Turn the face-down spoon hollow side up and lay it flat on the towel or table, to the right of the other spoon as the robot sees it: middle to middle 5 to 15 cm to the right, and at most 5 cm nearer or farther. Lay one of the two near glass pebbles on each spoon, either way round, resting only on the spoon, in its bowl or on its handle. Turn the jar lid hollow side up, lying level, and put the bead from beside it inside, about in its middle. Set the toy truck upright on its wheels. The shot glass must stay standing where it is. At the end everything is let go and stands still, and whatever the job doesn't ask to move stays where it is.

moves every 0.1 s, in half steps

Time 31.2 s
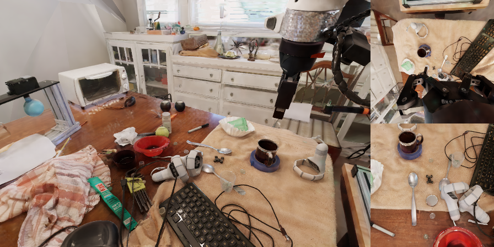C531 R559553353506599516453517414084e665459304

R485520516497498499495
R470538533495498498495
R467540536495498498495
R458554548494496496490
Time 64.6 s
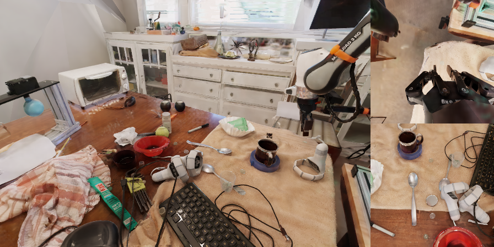C531 R632615418519597489466496406035e646465349

R506498483511504500500
R505498485509502501500
R505498485508502499500
R504498483508502499500
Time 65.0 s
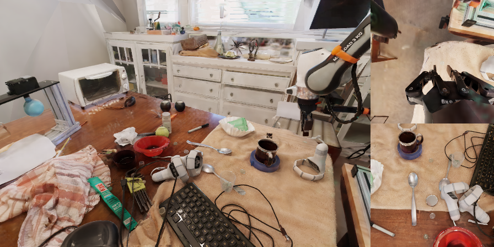C531 R632615418520598491465498406035e646464349

R504498483506502500500
R503498486
R503498492
hold
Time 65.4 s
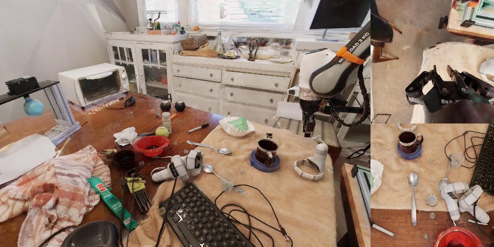C531 R633615416519598493464500407035e646463346

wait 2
R499504503
R499504503
R499504503
R499504503
R499504503
R499504503
R499504503
R501522497
R504536494
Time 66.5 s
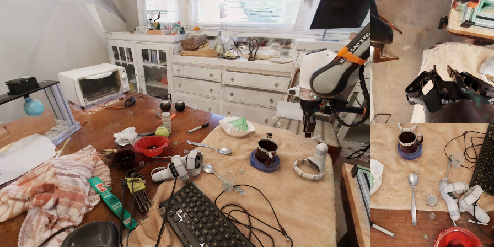C531 R633615415520598493464500407035e646463346

R505546492
R505546490
R503542490
R499534492
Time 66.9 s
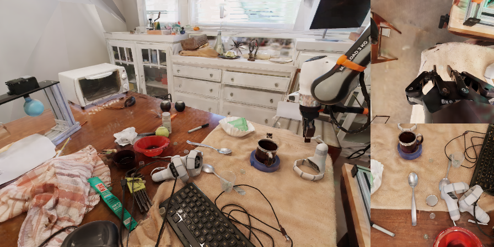C531 R634622414520598493464500407035e646466352

R498520494
R499516496
R497516499
R498512501
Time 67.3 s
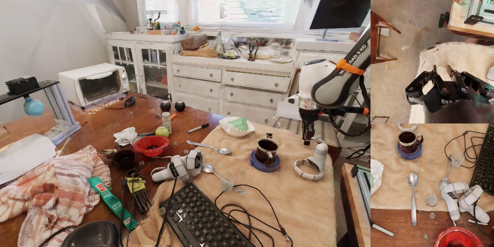C531 R634624414520598492464500407035e646467354

R498516501
R498518501
R498516501
R498516501
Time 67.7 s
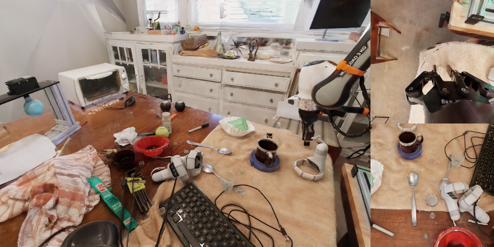C531 R634625414520598493464501407035e646467354

R498516501
R498516501499500503465
R498516501499500503465
R501518502499500503467
